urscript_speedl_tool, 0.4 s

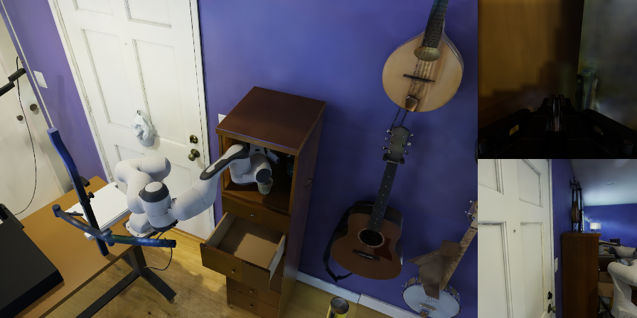R 51 1112 1458, -13 23 96, 99 0 14, 6. Camera 856, -1 64 77, 100 1 0

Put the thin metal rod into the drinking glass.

speedl(in_tool([0.107, 0.009, -0.149, -0.08, 0.31, -0.02]), a=5)
rq_move(254)
